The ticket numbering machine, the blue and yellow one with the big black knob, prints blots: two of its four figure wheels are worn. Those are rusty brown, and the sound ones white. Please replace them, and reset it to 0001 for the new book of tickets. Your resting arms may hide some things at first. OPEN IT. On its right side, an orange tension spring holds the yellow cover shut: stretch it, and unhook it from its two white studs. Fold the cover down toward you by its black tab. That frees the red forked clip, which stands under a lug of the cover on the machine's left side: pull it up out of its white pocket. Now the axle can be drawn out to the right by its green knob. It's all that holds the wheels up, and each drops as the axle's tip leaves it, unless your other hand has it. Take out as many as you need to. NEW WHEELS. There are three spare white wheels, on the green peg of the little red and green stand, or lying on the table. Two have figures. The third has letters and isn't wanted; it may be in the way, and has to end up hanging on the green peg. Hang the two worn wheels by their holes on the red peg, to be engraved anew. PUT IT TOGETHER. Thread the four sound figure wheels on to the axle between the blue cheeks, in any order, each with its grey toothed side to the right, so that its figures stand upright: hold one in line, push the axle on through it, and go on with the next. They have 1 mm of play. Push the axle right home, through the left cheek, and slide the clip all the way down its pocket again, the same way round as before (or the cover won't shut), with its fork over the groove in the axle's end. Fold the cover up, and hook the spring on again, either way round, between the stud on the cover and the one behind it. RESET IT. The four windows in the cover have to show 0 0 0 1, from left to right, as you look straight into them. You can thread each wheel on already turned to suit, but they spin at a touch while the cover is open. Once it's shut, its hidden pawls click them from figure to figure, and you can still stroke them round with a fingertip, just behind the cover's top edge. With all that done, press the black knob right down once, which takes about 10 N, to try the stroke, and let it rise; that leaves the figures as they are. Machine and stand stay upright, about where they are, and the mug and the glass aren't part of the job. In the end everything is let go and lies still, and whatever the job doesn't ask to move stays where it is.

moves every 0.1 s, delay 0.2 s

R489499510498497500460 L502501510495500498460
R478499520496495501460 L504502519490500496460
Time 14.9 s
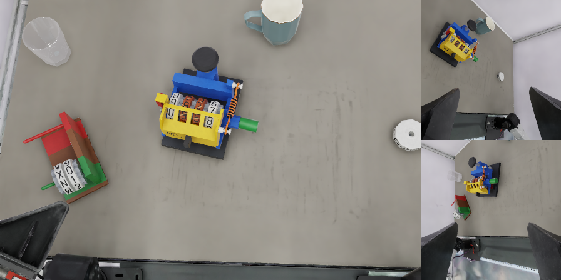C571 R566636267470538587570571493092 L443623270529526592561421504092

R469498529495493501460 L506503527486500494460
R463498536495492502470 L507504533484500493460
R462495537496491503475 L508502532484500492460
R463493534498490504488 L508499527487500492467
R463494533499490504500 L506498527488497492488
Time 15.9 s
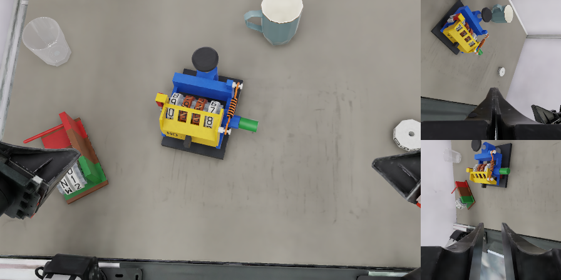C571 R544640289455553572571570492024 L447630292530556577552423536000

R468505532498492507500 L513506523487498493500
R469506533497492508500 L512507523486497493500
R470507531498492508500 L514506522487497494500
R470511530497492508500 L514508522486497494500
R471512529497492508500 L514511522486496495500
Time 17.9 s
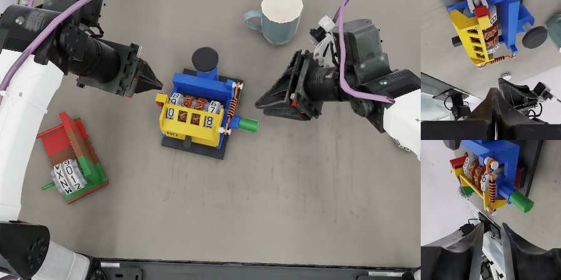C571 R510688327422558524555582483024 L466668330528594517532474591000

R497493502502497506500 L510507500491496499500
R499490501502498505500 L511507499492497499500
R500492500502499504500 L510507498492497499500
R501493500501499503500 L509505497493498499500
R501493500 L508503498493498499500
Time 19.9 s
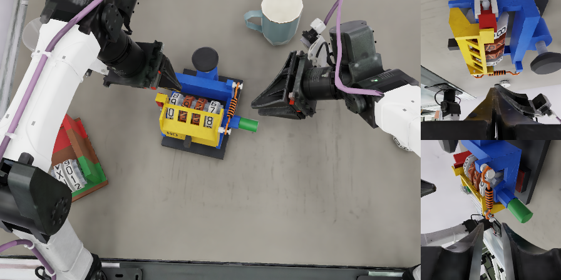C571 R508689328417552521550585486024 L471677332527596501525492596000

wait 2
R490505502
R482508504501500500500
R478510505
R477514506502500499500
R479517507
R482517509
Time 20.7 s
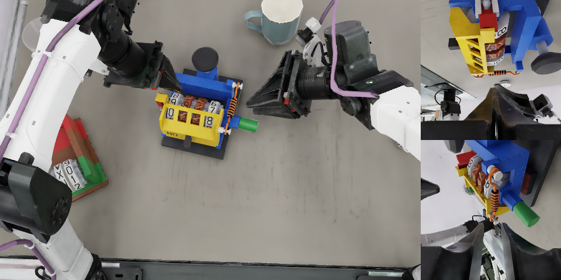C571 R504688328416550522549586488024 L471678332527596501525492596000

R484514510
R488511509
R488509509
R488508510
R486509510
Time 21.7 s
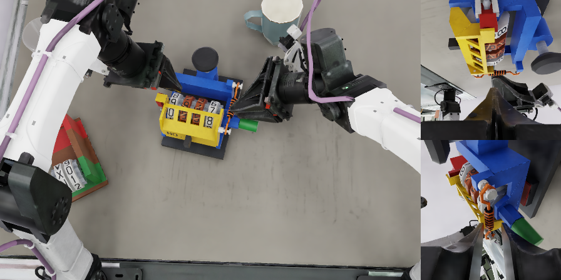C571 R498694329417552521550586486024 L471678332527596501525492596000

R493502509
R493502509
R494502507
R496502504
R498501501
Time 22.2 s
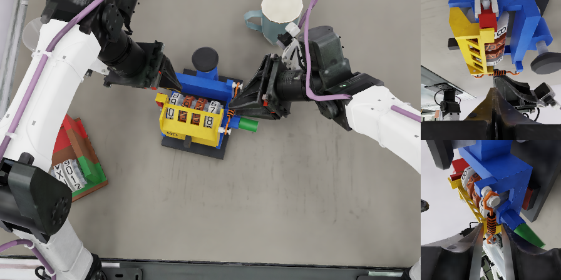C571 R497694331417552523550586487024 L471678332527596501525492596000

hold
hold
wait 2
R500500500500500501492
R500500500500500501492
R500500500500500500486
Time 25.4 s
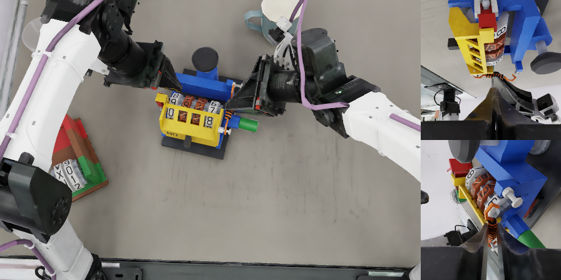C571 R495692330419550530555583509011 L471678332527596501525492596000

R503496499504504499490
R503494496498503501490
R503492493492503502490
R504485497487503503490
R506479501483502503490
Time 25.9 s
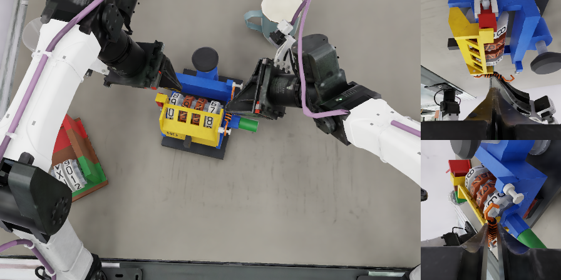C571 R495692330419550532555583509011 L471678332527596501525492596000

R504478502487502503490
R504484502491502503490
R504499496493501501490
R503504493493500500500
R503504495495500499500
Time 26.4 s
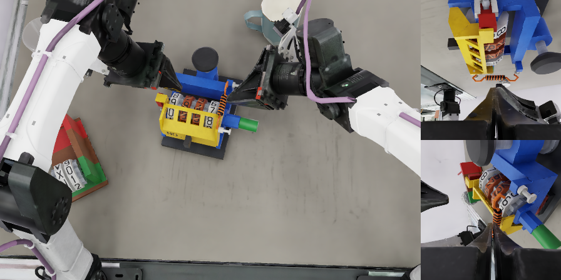C571 R496686331418550529552586499000 L471678332527596501525492596000

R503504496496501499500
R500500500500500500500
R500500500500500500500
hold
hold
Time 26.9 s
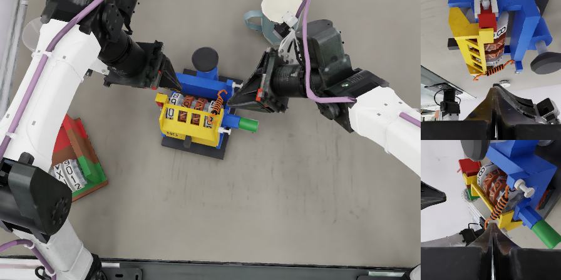C571 R496686330418551527552585497000 L471678332527596501525492596000

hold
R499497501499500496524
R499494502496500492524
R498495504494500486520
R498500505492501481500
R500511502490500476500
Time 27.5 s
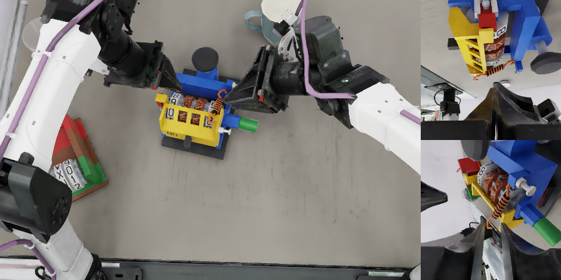C571 R496683332420554526554584494023 L471678332527596501525492596000

R501519496487500473500
R503522494486499472500
R506521493486500471500
R508519493487499471500
R509518492487499471500
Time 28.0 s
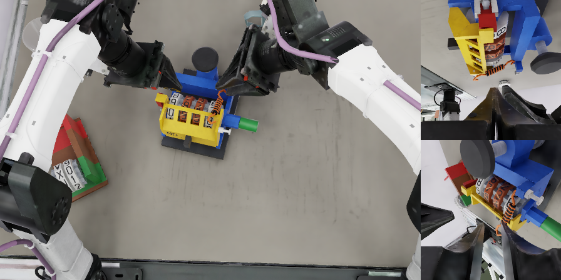C571 R493683336435573518572568483023 L471678332527596501525492596000

R510518490486499470500
R511518488485499470500
R513517485488498476500
R517516480490498481500
R520513477492498486500
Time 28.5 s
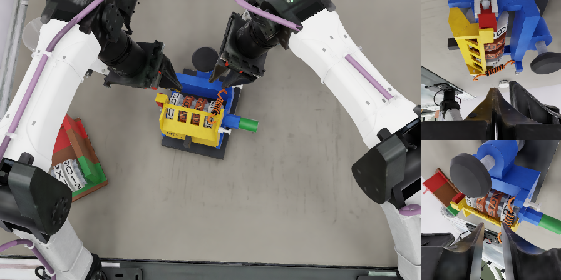C571 R490685341454588510585547476023 L471678332527596501525492596000

R514505484496498490500
R508502491499498494500
R506501493500498495500
R503501495501498496500
R501500497501498498500
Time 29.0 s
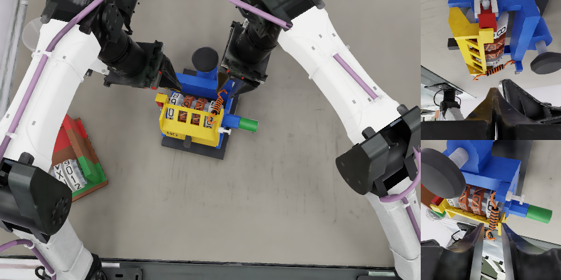C571 R494688335463593501589536472023 L471678332527596501525492596000

hold
hold
hold
hold
hold
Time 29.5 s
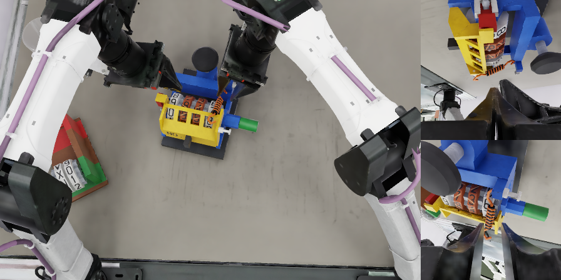C571 R495688334465594502591534475023 L471678332527596501525492596000

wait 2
R498506500
R496511500
R495514500
R495511500
R493506500
R493506499
R494502498
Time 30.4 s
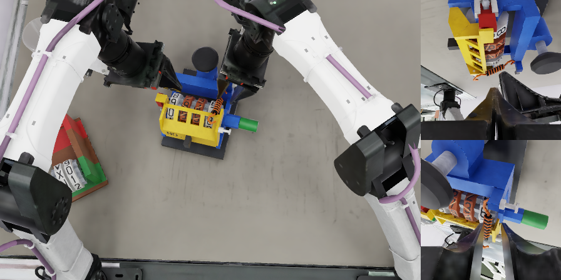C571 R494693335466594500591533474023 L471678332527596501525492596000

R495502498
R496502497
R496501498
R497498499
R497495498
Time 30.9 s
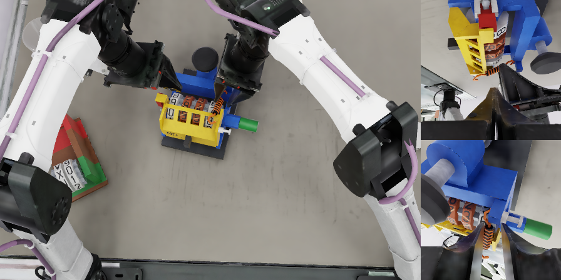C571 R492696335466594500591533475023 L471678332527596501525492596000

R498494498
R498494498
R499494497
R499494497
R499493497
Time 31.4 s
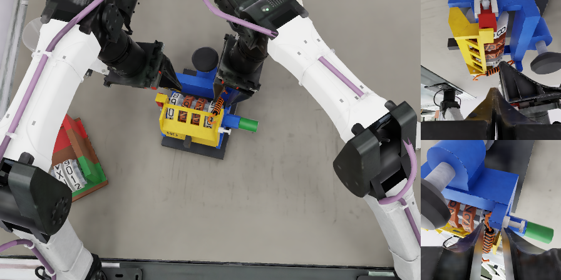C571 R492697335466594500591533476023 L471678332527596501525492596000

R499491499
R499493500
R500497500
hold
R501503500
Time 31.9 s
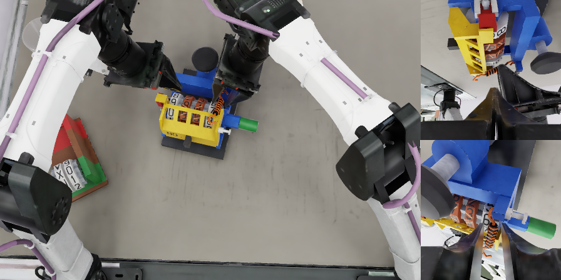C571 R492694334465593502590535475023 L471678332527596501525492596000

R501502500
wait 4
R499502500
R498504499
R499504499
R499503499
R498499499
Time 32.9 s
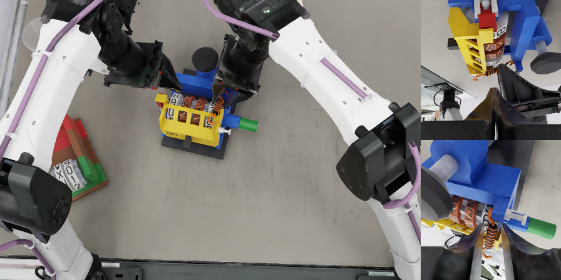C571 R492696334465594501591534474023 L471678332527596501525492596000

R498497500
R498497500501501500492
R499497499501501500492
R499497499500500500486
R499497499500500500489
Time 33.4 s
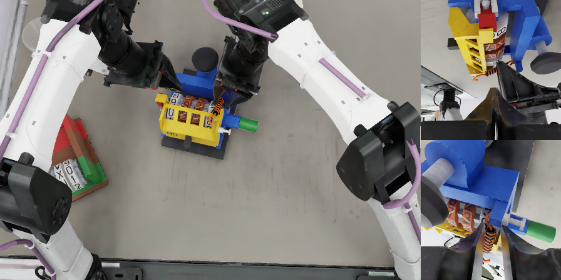C571 R492696334466594501591534474016 L471678332527596501525492596000

R500498500500500500490
R500498500500500500491
R500498500500500500495
R500498500500500500495
R501492500500500500495
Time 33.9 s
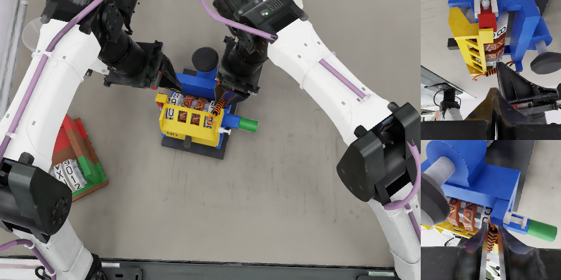C571 R491696334465594502590534474013 L471678332527596501525492596000

R502487500
R504484499
R506486498
R512492496
R516496496497500498490
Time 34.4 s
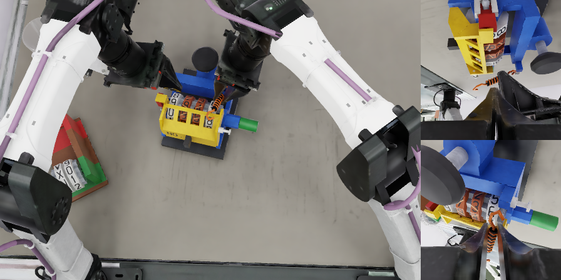C571 R491689334464593504590536475013 L471678332527596501525492596000

R517503496497500498490
R518502495497499498490
R518500498
R516499501
R516502500
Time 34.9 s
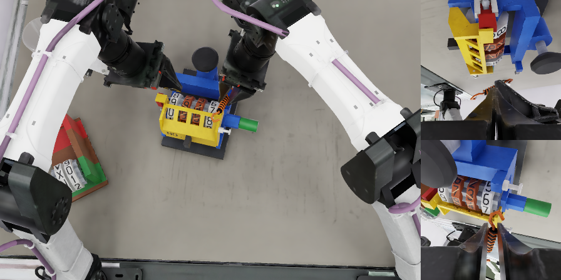C571 R495687332465594502590534473013 L471678332527596501525492596000

R516503499
R515503499
R511503501
R507503503
R505505504
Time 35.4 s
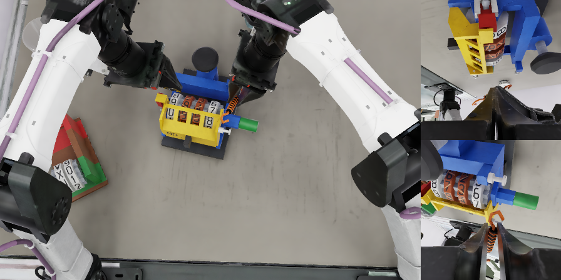C571 R499686330466594501591533473013 L471678332527596501525492596000

R504506503
R505506503
R505505503
R504504503
R502502502
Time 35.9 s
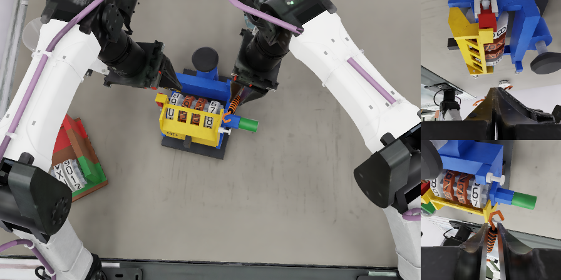C571 R500686331467594501591533474013 L471678332527596501525492596000

hold
R499500498
R498499499
R499498499
hold
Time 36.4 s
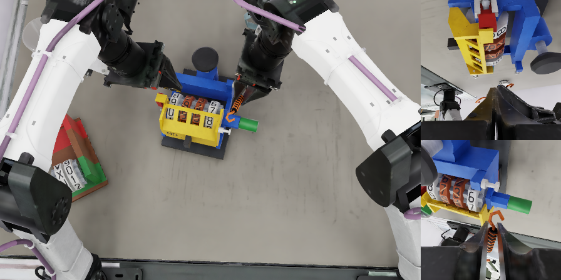C571 R500687331466594501591533475013 L471678332527596501525492596000

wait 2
R514499496 L503509500
R529499493 L506519499501501500500
R532500492 L507522499
R536502493504501502490 L509526498
R533508492506500503490 L510523500504501499500
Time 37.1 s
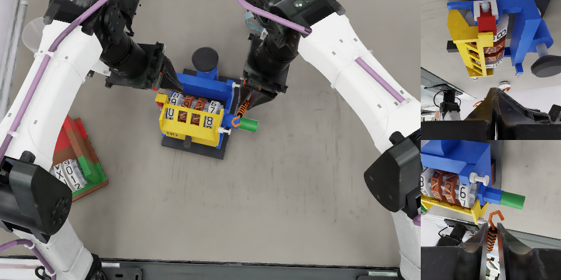C571 R507687328467594499591532473012 L472682332526597499526494596000

R526513489504499502490 L509520501504500498500
R518518489509498505490 L507515501504500498500
R511525488514498507490 L506508504505499498500
R510531483514498507490 L504506503505499498500
R507528485517499509490 L503507501504499499500
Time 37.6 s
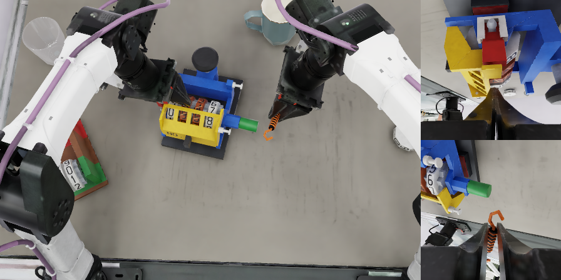C571 R518691320464593505590536475012 L474691331526596499528494596000

R503527492520499511490 L503507500503499499500
R503529491520499511490 L502505500503499499500
R501531492518499510490 L502502500503499499500
R499529497517500509490 L502499499
R497527500515500508490 L502499498
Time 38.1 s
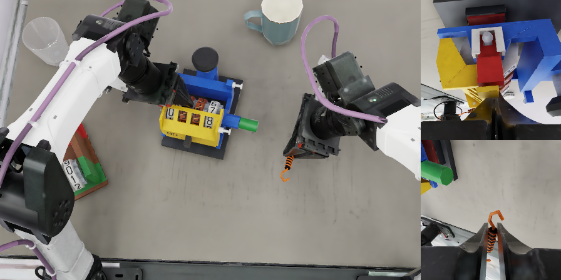C571 R524702307456588519587547483012 L475695332527596500528492596000

R495518504512500506490 L502499497
R494515509509500504490 L501499497
R493514512506500503490 L501499497
R494518509504500502490 L501499497
R496522505 L501499498
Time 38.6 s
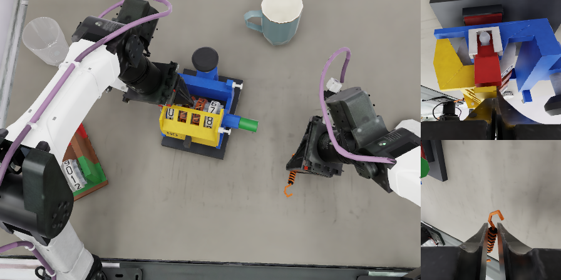C571 R525709306451582530583554489012 L475695332527596501527491596000

R497524502
R498521502
R498520501
R498519501
R499522500
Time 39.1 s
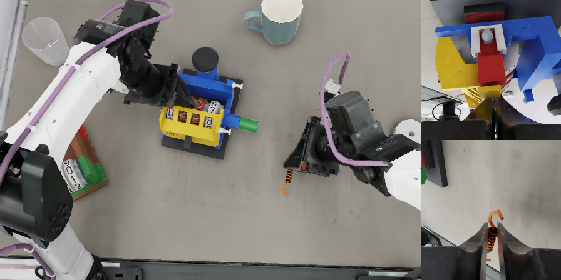C571 R524712307450580532583556491012 L475695331528596502527491596000

R499522499498500498490
R499519499498499498490
R499516499
R500514500
R500514500
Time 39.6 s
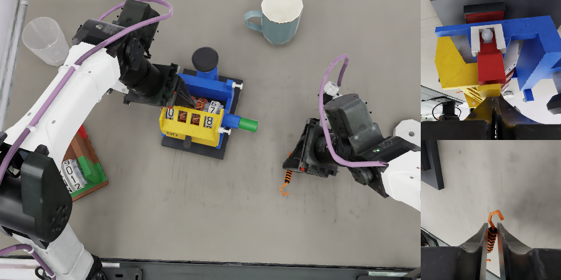C571 R524714307450580533583556491012 L475695331528596502527490596000

R500514499497500498490
R499514499497500498490
R500512498
R500507500
R500502500
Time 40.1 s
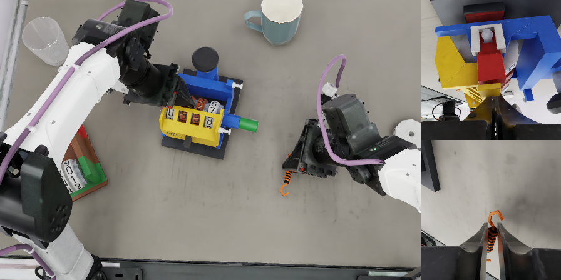C571 R524717307451581531583554490012 L475695331528596502527490596000

hold
hold
hold
hold
R500501499500500500506 L497500488500500500506
